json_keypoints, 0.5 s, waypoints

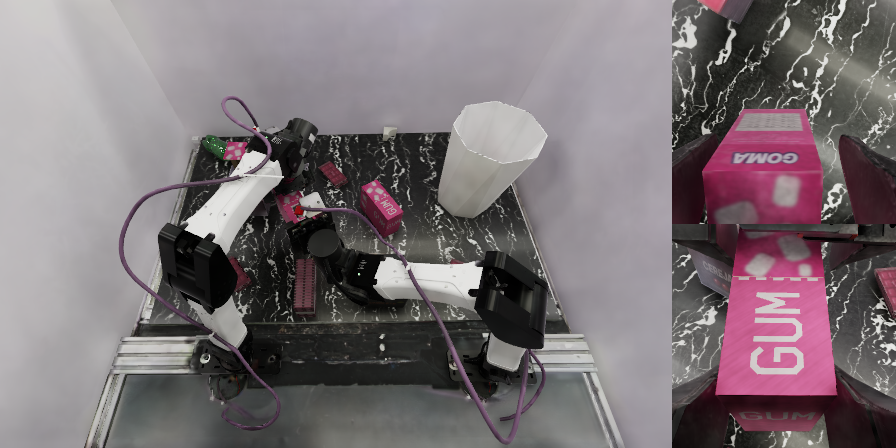R 285 153 209, 85 50 -15, 51 -86 1, 54. L 383 207 204, 49 31 -81, 51 -86 -2, 81. Camera -103 45 850, 51 4 -86, 3 -100 -2
{"right": {"points": [183.1, 93.0, 226.9, 266.2, 185.3, 208.0, 304.0, 121.7, 209.0]}, "left": {"points": [324.5, 169.8, 301.5, 408.9, 164.1, 202.7, 357.4, 250.4, 204.9]}}

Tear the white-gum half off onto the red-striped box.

{"right": {"points": [183.3, 92.7, 227.0, 277.3, 167.0, 208.4, 294.3, 137.8, 208.9]}, "left": {"points": [320.9, 173.0, 309.8, 390.0, 197.3, 213.3, 372.5, 225.2, 213.5]}}
